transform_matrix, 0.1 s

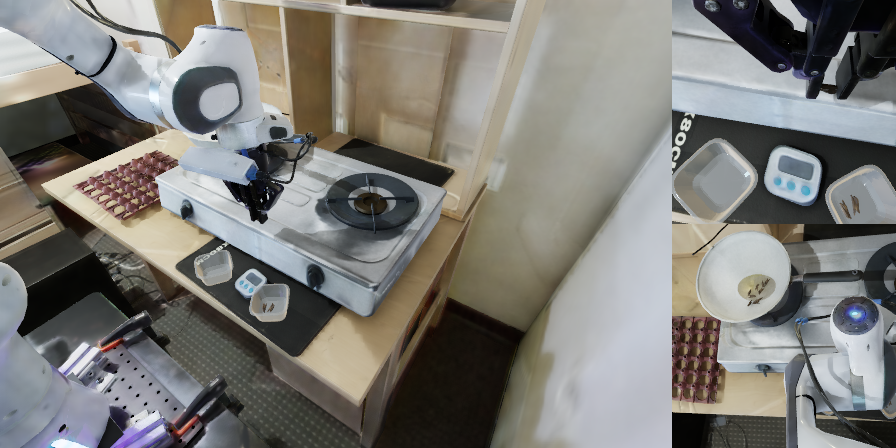R 451 -12 174, -3 -4 -100, 16 -99 3, 18. Camera 101 -466 624, 61 44 -65, 58 -81 -1
matrix: 0.987 0.160 -0.030 0.451 0.159 -0.986 -0.039 -0.012 -0.036 0.034 -0.999 0.174; gripper: 0.018

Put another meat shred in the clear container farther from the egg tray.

matrix: 0.997 0.083 0.001 0.401 0.083 -0.997 -0.001 -0.056 0.001 0.001 -1.000 0.138; gripper: 0.017
